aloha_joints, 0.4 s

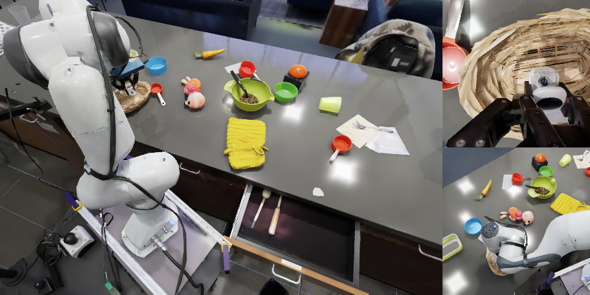R joints 59 17 0 -115 1 132 -21, 312 513 76, -1 -1 -100, -98 19 0, 32. Camera -36 -342 796, 43 35 -83, 63 -78 0
[1.025, 0.304, -0.001, -1.999, 0.011, 2.301, -0.363, 0.37]

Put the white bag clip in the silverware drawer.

[1.026, 0.219, -0.002, -1.979, 0.009, 2.201, -0.360, 0.00]
